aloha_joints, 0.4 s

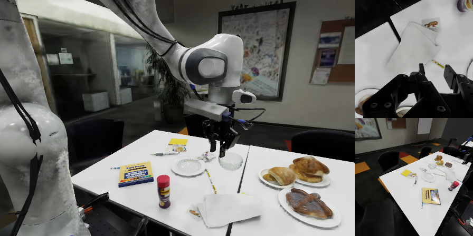R joints -11 -5 -24 -138 1 133 -15, 394 -263 248, 1 5 -100, 36 93 5, 37. Camera -104 -452 522, 79 55 -29, 56 -83 -3
[-0.186, -0.093, -0.421, -2.413, 0.011, 2.316, -0.265, 0.43]

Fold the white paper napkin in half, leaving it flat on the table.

[-0.243, 0.281, -0.447, -2.245, 0.211, 2.486, -0.121, 0.38]
